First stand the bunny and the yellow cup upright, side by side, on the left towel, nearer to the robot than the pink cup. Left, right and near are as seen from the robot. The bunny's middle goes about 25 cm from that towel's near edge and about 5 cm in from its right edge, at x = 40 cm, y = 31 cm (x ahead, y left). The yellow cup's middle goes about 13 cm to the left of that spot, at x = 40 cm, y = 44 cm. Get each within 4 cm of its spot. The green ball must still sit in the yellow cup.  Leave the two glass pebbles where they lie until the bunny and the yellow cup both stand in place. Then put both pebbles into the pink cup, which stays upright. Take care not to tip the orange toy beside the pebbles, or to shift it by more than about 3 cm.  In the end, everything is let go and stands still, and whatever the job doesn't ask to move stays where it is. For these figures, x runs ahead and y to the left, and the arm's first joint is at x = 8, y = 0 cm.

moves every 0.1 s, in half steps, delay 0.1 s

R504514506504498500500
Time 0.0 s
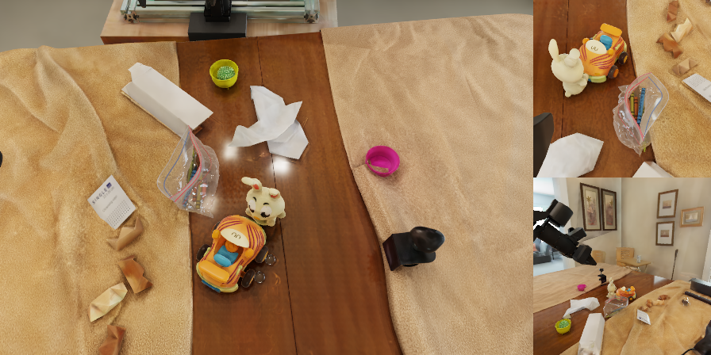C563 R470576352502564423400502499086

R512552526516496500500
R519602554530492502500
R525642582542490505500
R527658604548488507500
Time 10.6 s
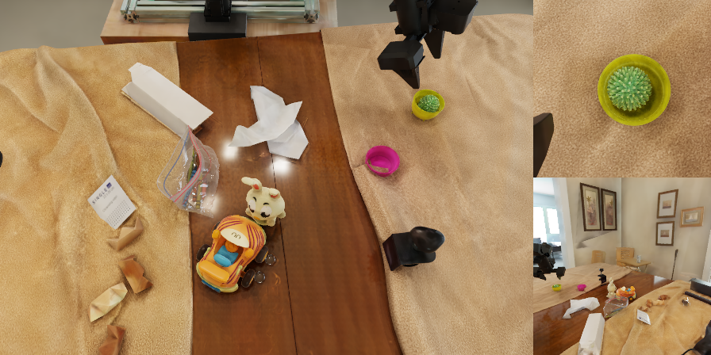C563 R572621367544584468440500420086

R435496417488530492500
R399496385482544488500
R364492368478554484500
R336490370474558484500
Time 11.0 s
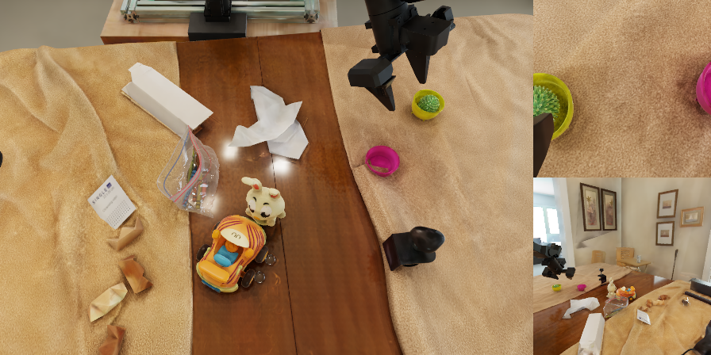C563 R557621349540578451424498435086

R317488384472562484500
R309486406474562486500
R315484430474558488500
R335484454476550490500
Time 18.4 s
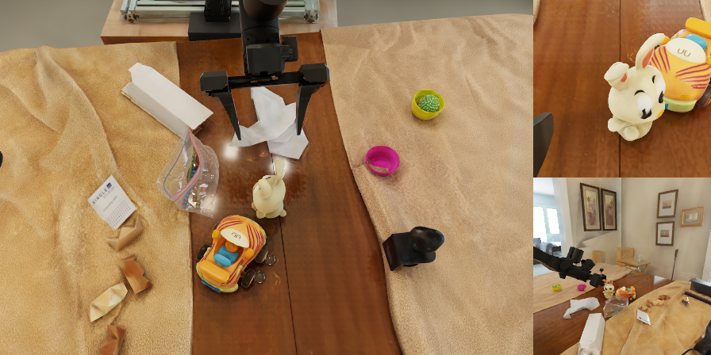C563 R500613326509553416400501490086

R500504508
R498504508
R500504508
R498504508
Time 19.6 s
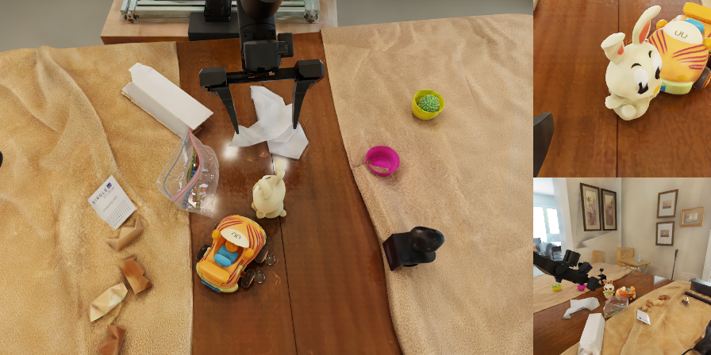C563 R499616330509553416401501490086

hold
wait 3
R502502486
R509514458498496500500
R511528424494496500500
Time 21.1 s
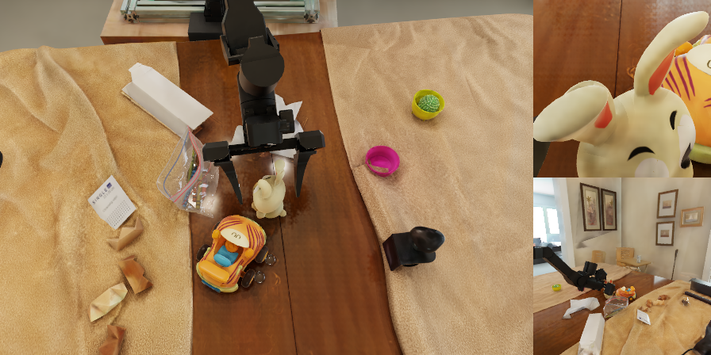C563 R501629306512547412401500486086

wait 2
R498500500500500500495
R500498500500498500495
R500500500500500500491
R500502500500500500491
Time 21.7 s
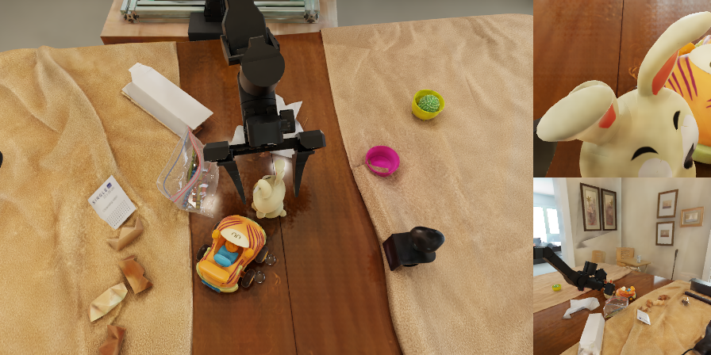C563 R501629306513547413401501486078

R500498500500500500491
R502500500500500500491
R500500498500500500491
R498500500500500500491
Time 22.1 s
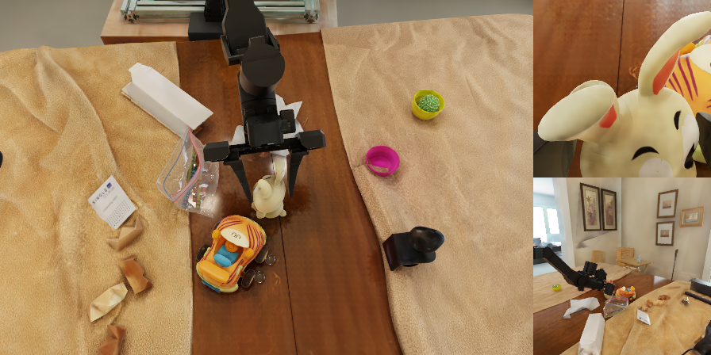C563 R501629306513547413401500486058

R502500500500500500491
R500502500500500500491
R498500500500500500491
R500502500500500500495
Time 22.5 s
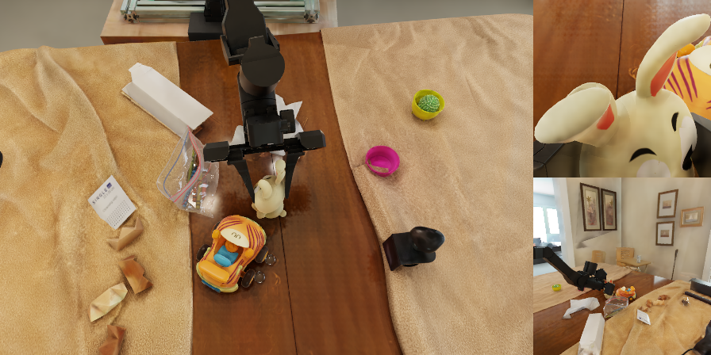C563 R501629306513547413401500486046

R500502500500500500491
R500500502500500500491
R500500500500500500495
R500500500500500500491
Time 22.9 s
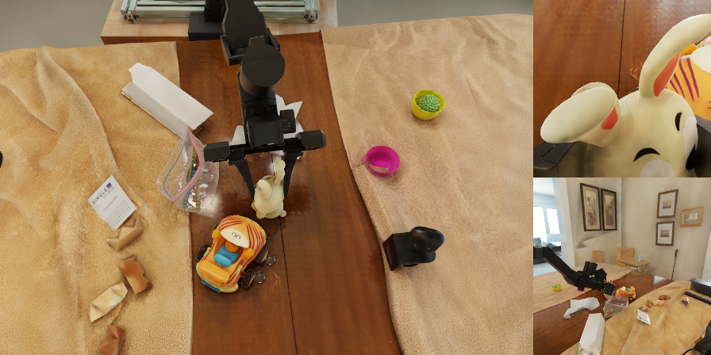C563 R501629306513547412401500485041

R498500500500500500495
R502498500500500500495
R504456504500500500495
R506412510500500500506
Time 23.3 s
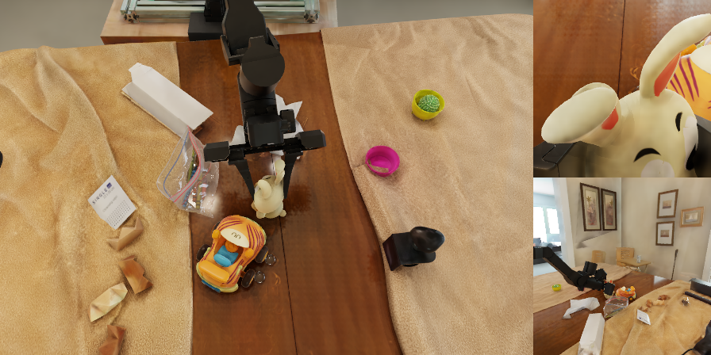C563 R501628306513547413401500485041

R516388522
R528392534
R520438524
R506478508
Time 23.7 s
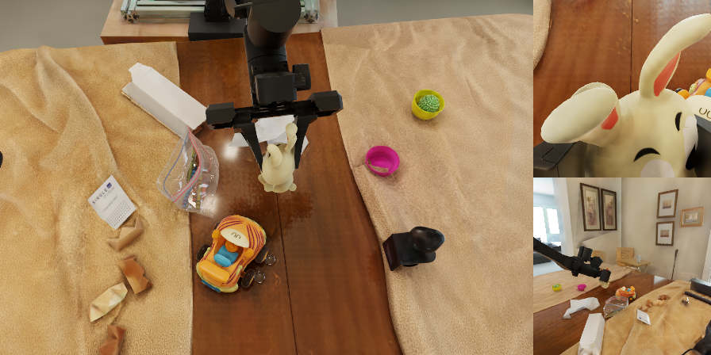C563 R505609310513547413401500485041

hold
hold
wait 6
R516506510502494500500
R560518537502482498500
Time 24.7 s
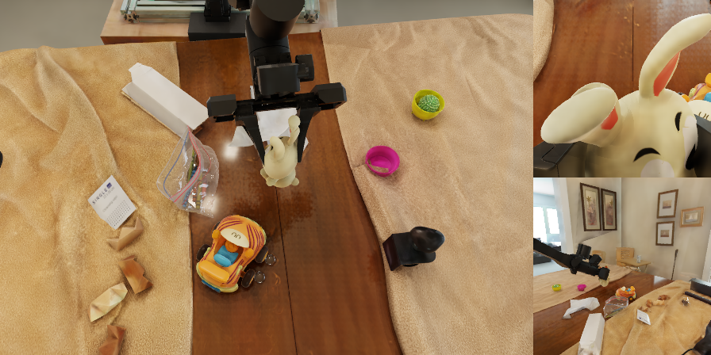C563 R506608311513547413401500485041

R611536577500466500500
R645550618500452500500
R652558648500444502500
R640554664500442500500
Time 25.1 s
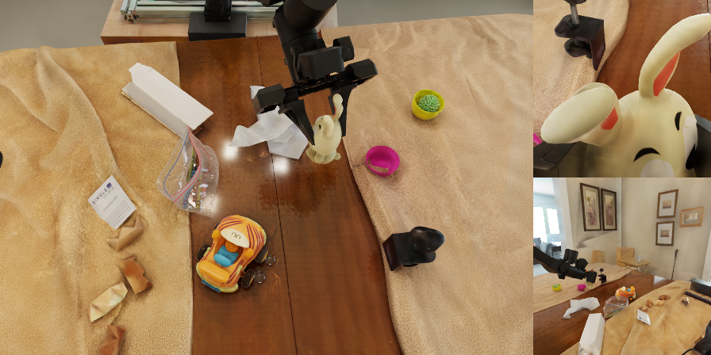C563 R528615329534547419408501461041

R612550661500446500500
R576540635500456500500
R543526589498472502500
R516508536498490500500
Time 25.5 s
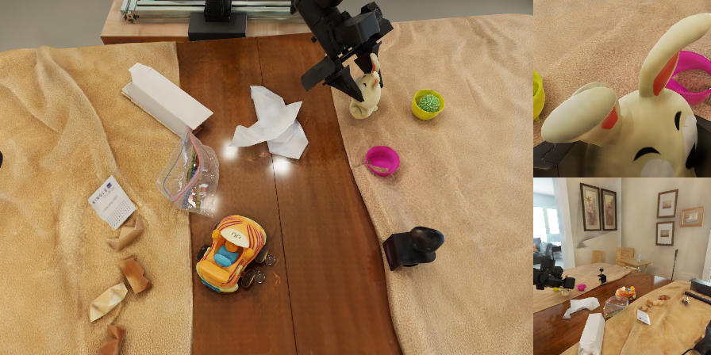C563 R548624358560548435426501433041

R502498506
hold
hold
hold
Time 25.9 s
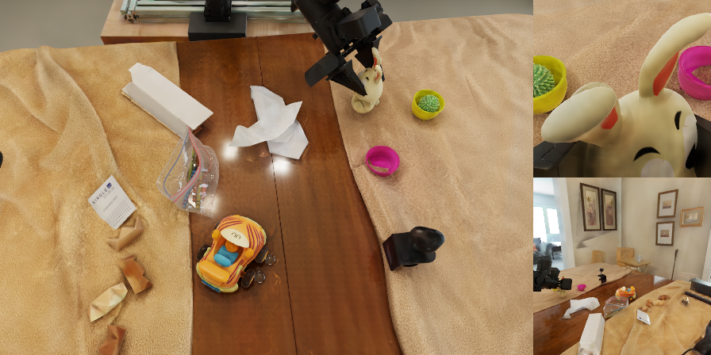C563 R549624361561547436428501431041

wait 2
R500502500
R500506500
R502508500
R502510500
R500512500
R500510500
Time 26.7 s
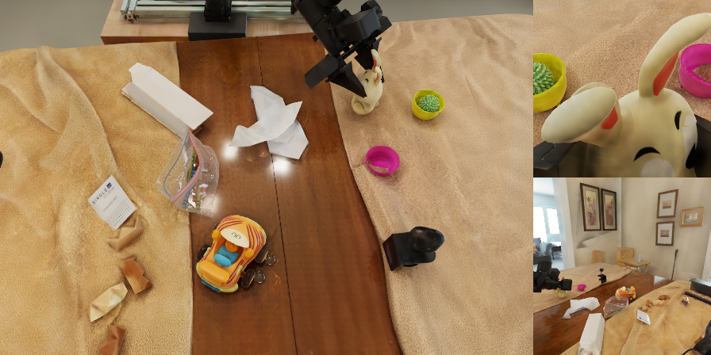C563 R549626360561547436428500431041

R500510500
R500510500
R500510500
R500508498
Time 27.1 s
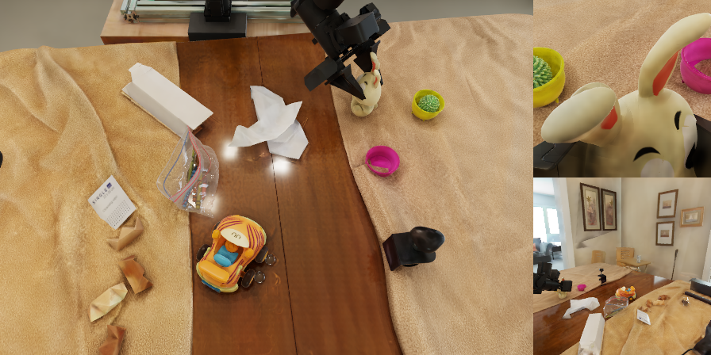C563 R549627360561547436428500431041

R500510498
R500512500
R500500500
R500500500
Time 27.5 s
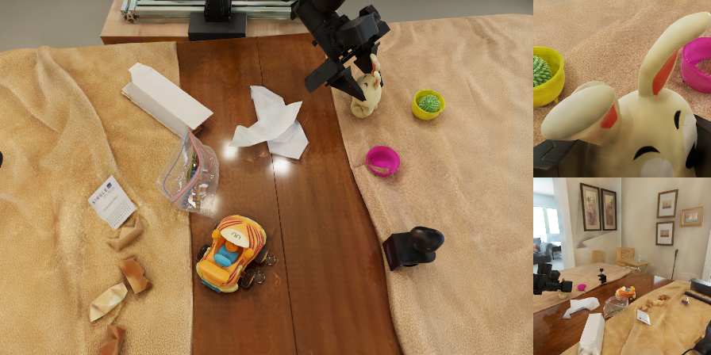C563 R549628360562546436428501431041

hold
R498504500
R500504500
R500504500500500500539
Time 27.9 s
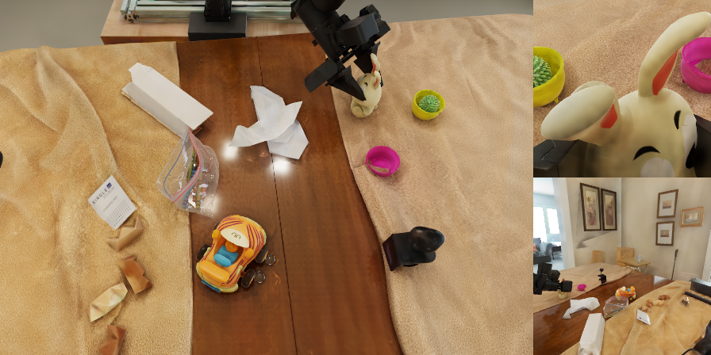C563 R549628360562546436428501431041

R500504500500500500539
R500502500500500500526
R500500500500500500504
hold
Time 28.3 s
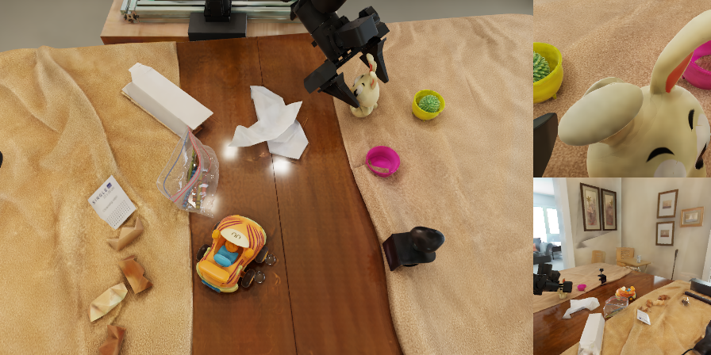C563 R549629360561547436428500431081

hold
hold
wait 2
R494460506506500506506
R486422514512498510506
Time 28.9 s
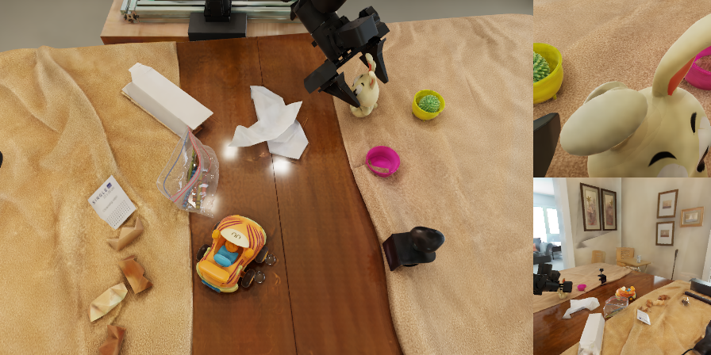C563 R549627360561547436428500431080

R486392514518498516505
R488392512522500522500
R490404488524506524460
R488424468526512524460
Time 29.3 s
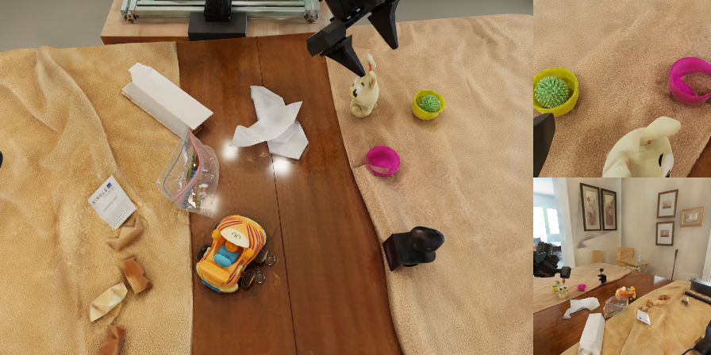C563 R547605362553565445428501431071

R492462474516510514460
R496486492504504504480
R500506500
hold
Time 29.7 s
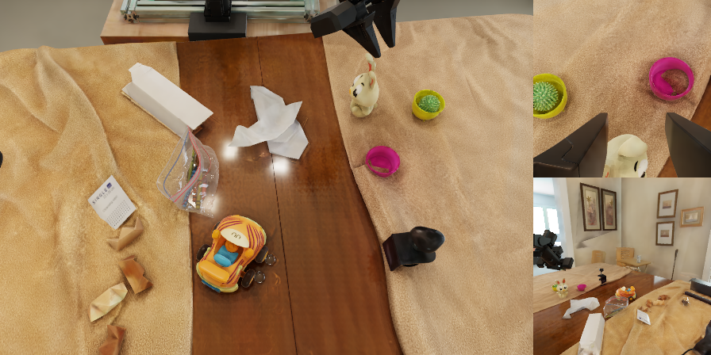C563 R546601358546571447425500434031

hold
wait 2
R500504490500504500500
R494508460502514500500
R485514418502528500500
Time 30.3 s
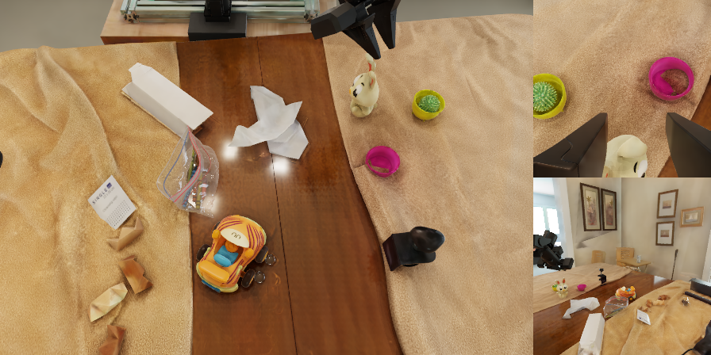C563 R546601356545571447423500436030

R471524382500542500500
R456538355500554500500
R440550341500560498500
R420564335498564498500
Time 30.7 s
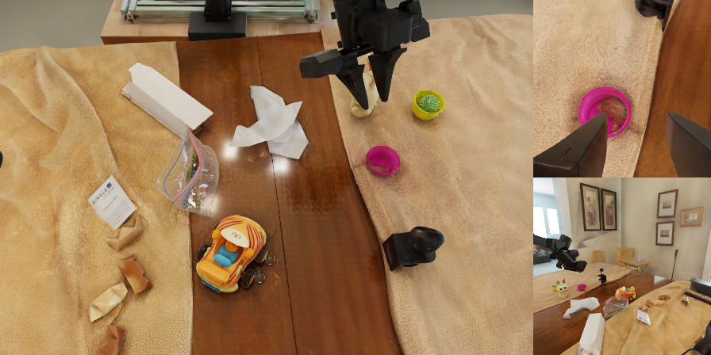C563 R539608332527572436408500462030

R406572341496564498500
R398576357496562498500
R395576379494558498500
R405568405494548498500
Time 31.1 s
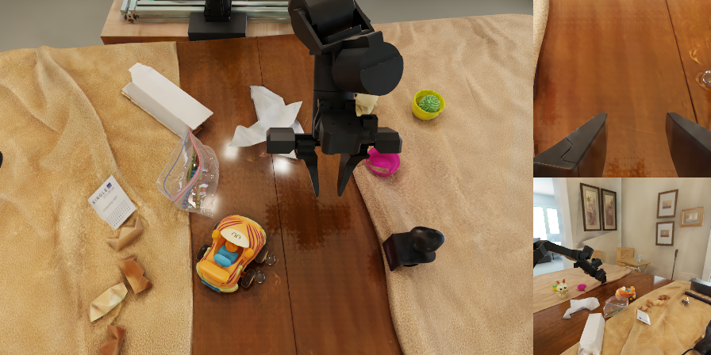C563 R520624302497571429400500505030

R421554433494538500500
R452534461496522500500
R480514484498508500500
R498502496
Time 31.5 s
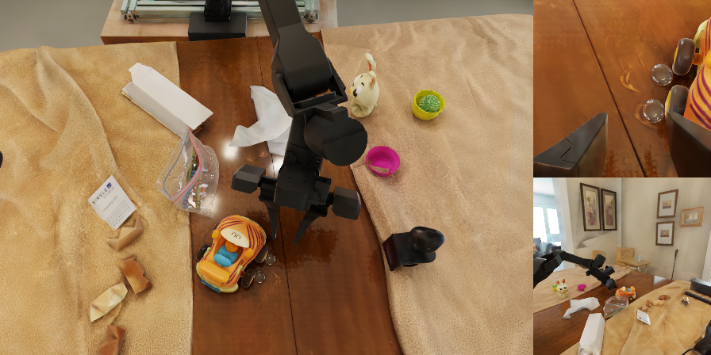C563 R506634290481568430404501527030

hold
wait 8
R500506492
R500510482498500500500
R500514478498498500500
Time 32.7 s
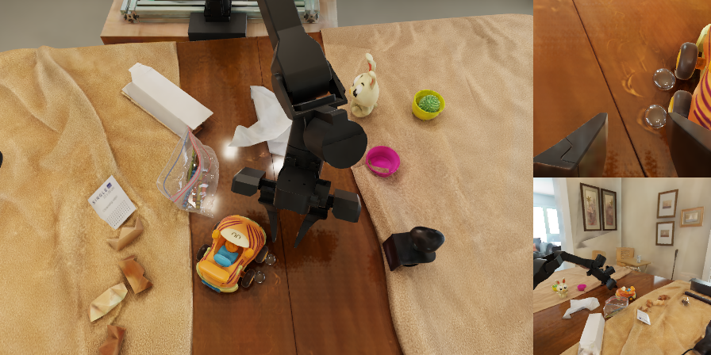C563 R507634289481568429404501527030

R500514476496498500500
R500516478
R500514478498500502500
R500510488
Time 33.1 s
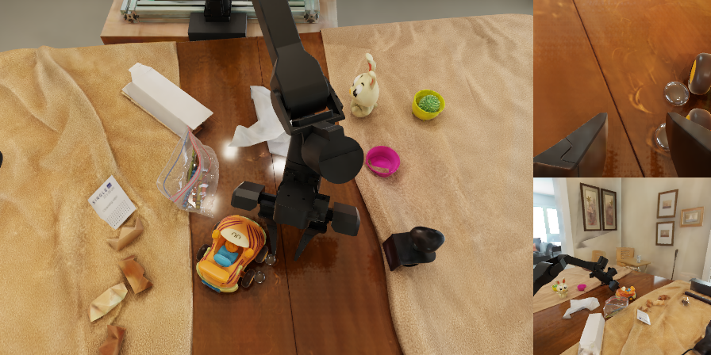C563 R507637285482566428403502526030

R500508488498498500500
R500512484
R500510486
R496508490498500502500
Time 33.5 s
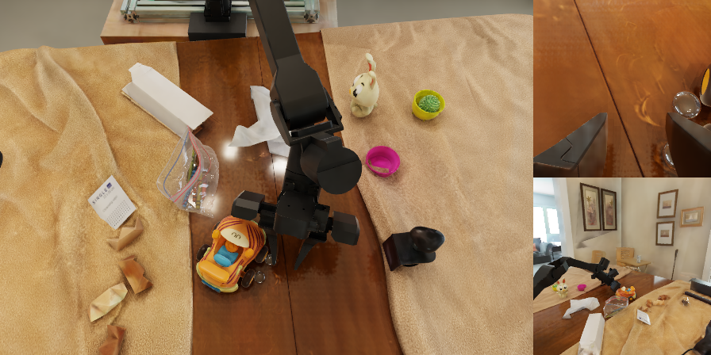C563 R507639282482566427403502525030

R492506490
R490508490
R488504494
R488504496
